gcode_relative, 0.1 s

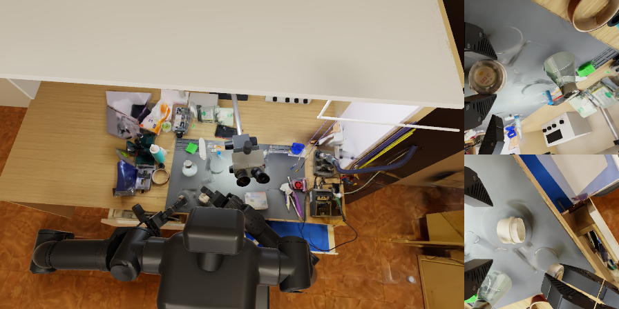R 281 59 76, 35 38 -86, 46 73 51, 73. L 243 185 71, 70 -56 -45, 10 -54 84, 48. Camera 4 -47 1326, 36 1 -93, 7 -100 1

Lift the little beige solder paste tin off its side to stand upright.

T1 G91 G1 X0.6 Y2.0 Z-0.8 A-1.2 B-0.7 C0.5 S73.8
T2 G91 G1 X-0.4 Y0.0 Z0.1 A-6.4 B5.5 C3.8 S31.8
